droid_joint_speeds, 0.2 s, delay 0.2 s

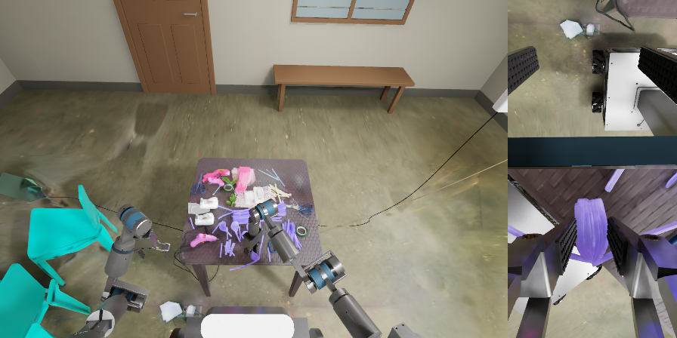R joints 161 -111 -115 -29 18 99 -16, 489 -19 49, 0 1 -100, 74 -68 -1, 30. L joints -122 -80 110 -116 -31 140 -38, 412 396 181, 0 -2 -100, 1 -100 2, 93. Camera -52 4 1290, 66 -2 -75, 0 -100 2

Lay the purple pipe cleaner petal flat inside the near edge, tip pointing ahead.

[0.05, 0.00, -0.08, -0.08, 0.10, 0.06, -0.62, 0.74, 0.00, 0.00, 0.00, 0.00, 0.00, 0.00, 0.00, 0.00]
